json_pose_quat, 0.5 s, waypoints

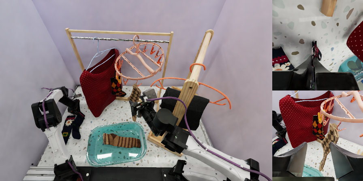R 249 -58 404, 85 50 12, 51 -86 2, 52. L 395 393 48, 10 -37 -92, 4 -92 38, 4. Camera -121 -67 851, 69 2 -72, 1 -100 -1
{"right": {"position": [0.249, -0.058, 0.404], "rotation": [0.189, -0.637, -0.181, -0.725], "gripper": 0.052}, "left": {"position": [0.395, 0.393, 0.048], "rotation": [0.193, 0.980, 0.032, 0.047], "gripper": 0.004}}

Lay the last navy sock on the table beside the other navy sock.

{"left": {"position": [0.388, 0.397, 0.049], "rotation": [0.264, 0.963, 0.018, 0.046], "gripper": 0.020}}
